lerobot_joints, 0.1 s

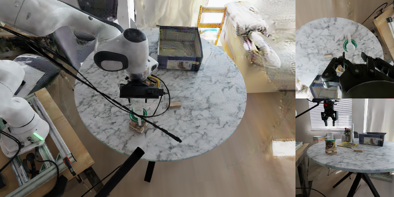R joints -47 -1 13 -129 2 129 -87, 430 -290 221, 0 1 -100, -77 63 1, 68. Camera 131 -729 942, 38 47 -80, 78 -63 0
{"j1.pos": -47.2, "j2.pos": -1.0, "j3.pos": 12.9, "j4.pos": -129.0, "j5.pos": 2.4, "j6.pos": 128.7, "j7.pos": -87.2, "grip.pos": 77}

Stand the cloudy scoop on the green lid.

{"j1.pos": -47.3, "j2.pos": -1.5, "j3.pos": 12.7, "j4.pos": -129.5, "j5.pos": 2.4, "j6.pos": 128.7, "j7.pos": -87.2, "grip.pos": 77}
